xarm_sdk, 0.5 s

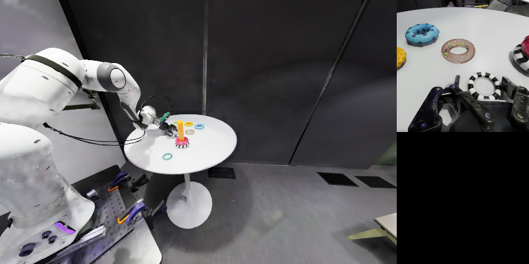R 653 233 13, 56 -66 -51, -76 -65 -1, 74. Camera 192 -485 498, 61 63 -49, 72 -70 -1
arm.set_servo_cartesian([652.6, 233.2, 13.1, -179.3, -59.6, -50.4])
arm.set_gripper_position(751)

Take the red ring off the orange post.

arm.set_servo_cartesian([650.5, 232.3, 17.0, -179.9, -59.9, -50.1])
arm.set_gripper_position(744)
